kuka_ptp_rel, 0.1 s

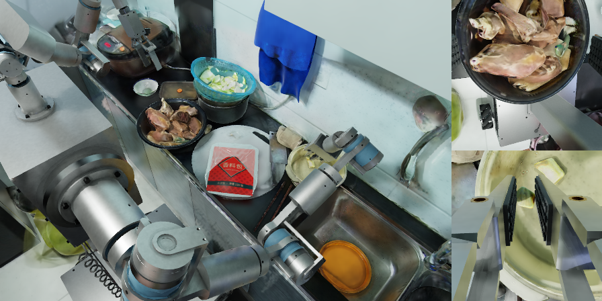R joints 154 -76 -98 -51 37 92 -9, 678 -254 109, 36 37 -86, 24 -92 -29, 15. L joints -137 -67 100 -113 -68 131 -50, 444 365 268, 12 -35 -93, -2 -94 35, 92. Camera -21 -562 979, 43 47 -77, 74 -67 1

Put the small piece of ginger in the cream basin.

R: PTP_REL {A1 -0.38, A2 -0.13, A3 -0.02, A4 0.44, A5 -0.01, A6 -0.84, A7 -0.11}
R: GRIP(10.4)
